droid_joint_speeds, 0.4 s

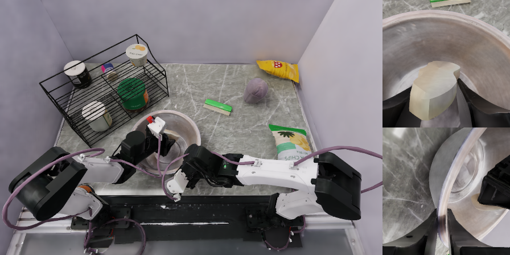R joints 66 81 44 -13 -2 -71, 169 12 101, 24 61 -76, 59 53 61, 15. L joints -36 84 18 50 5 -4, 285 74 95, 72 -64 -28, -64 -76 9, 42. Camera -123 8 861, 51 -2 -86, -1 -100 2

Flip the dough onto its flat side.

[0.00, 0.00, 0.00, 0.00, 0.00, 0.00, 0.92, 0.00, 0.01, 0.00, 0.04, 0.01, 0.00, 0.54]
